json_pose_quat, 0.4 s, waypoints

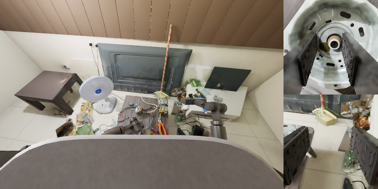R 599 -419 260, 71 2 -70, 2 -100 -1, 43. L 342 57 21, -1 0 -100, 50 -87 -1, 27. Base. Camera 60 -4 998, 62 0 -78, 0 -100 0
{"right": {"position": [0.599, -0.419, 0.260], "rotation": [0.008, -0.923, -0.009, -0.385], "gripper": 0.043}, "left": {"position": [0.342, 0.057, 0.021], "rotation": [0.002, -0.966, -0.259, 0.005], "gripper": 0.027}, "base": [0.000, 0.000, 0.000]}

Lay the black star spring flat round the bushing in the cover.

{"right": {"position": [0.599, -0.418, 0.260], "rotation": [0.006, -0.923, -0.009, -0.385], "gripper": 0.042}, "left": {"position": [0.346, 0.051, 0.045], "rotation": [0.006, -0.966, -0.259, 0.006], "gripper": 0.028}}
